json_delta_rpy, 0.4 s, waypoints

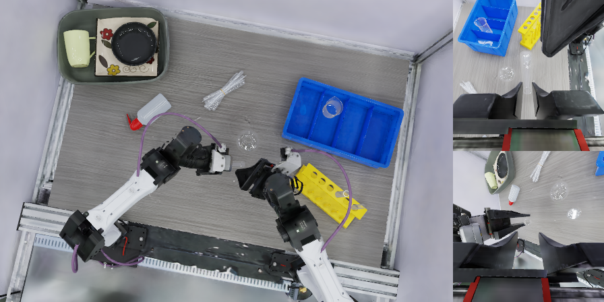R 248 -71 270, 58 50 -64, -3 -78 -63, 49. L 269 -8 202, 6 -87 -49, -100 -8 1, 20. Camera 147 -22 1526, 12 1 -99, 18 -98 1

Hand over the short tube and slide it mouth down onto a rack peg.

{"right": {"position": {"x": 21.0, "y": 18.8, "z": -21.3}, "rotation": {"roll": -0.3, "pitch": -0.1, "yaw": 0.1}}, "left": {"position": {"x": -0.1, "y": -0.1, "z": 0.1}, "grip": 0.00}}
